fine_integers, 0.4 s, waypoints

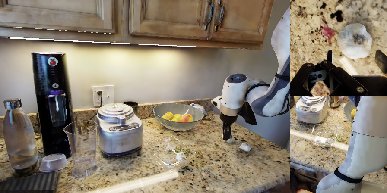R 571 -34 43, 22 -33 -92, -67 63 -39, 73. Camera 65 670 465, 87 -40 -30, -40 -91 5
57091,-3351,4250,-11636,27646,-6128,7312

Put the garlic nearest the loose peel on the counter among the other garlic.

53585,5673,12728,-7382,29623,-6360,7389
